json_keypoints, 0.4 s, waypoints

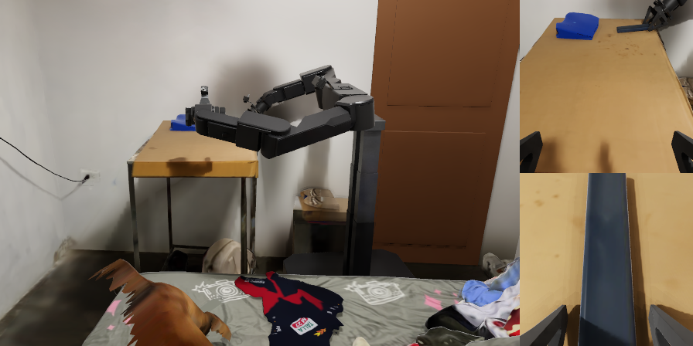R 340 -542 14, 68 11 -73, 15 -99 -1, 59. L 546 58 182, -4 -94 -35, -100 4 0, 100. Camera 530 1783 585, -10 -93 -34, -99 11 0
{"right": {"points": [258.7, -554.9, 101.0, 333.9, -502.5, 14.1, 345.7, -580.9, 13.2]}, "left": {"points": [550.2, 170.5, 223.9, 486.0, 60.4, 182.2, 605.4, 55.6, 182.4]}}

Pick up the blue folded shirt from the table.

{"right": {"points": [294.5, -538.4, 165.0, 371.4, -489.3, 77.3, 379.6, -569.1, 76.6]}, "left": {"points": [550.1, 170.6, 224.0, 485.9, 60.5, 182.3, 605.5, 55.8, 182.6]}}
